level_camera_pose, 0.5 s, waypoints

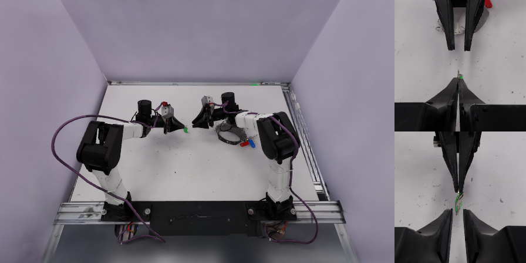R -11 734 489, -98 14 -13, -13 2 99, 13. L -71 745 482, 97 19 13, 13 -1 -99, 3. Camera 854, 0 86 52, 100 0 0
R497684372402514487487502599013 L482686371597519513513499401003

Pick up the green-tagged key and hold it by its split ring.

R502684374404528503508516598012 L483686362594527523524499403000
